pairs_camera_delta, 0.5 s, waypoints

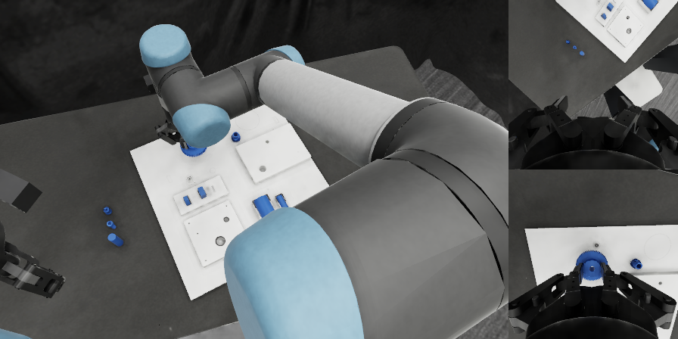R -141 -70 812, -1 42 91, 89 -41 20, 31. L -293 129 463, 0 45 89, 91 37 -19, 85. Camera 774, 0 -43 -90

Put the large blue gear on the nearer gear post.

R: position x=+1 y=+5 z=+8 rotation rx=-0.1 ry=+0.1 rz=-0.1 grip=-31 | L: position x=+0 y=+0 z=+0 grip=-1
